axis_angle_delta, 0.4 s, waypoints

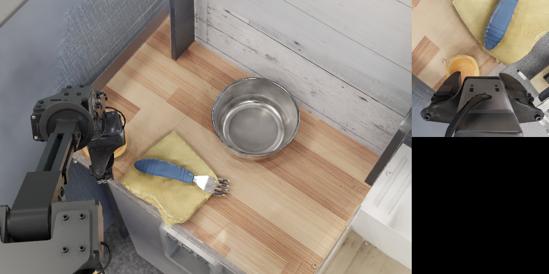R 192 158 48, 1 1 -100, -70 -71 -1, 51. Camera 6 -155 839, 33 25 -91, 60 -80 0

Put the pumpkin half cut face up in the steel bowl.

position: 1.1 1.1 0.0; rotation: -0.92 -0.10 -0.39 0.4; gripper: 5.1
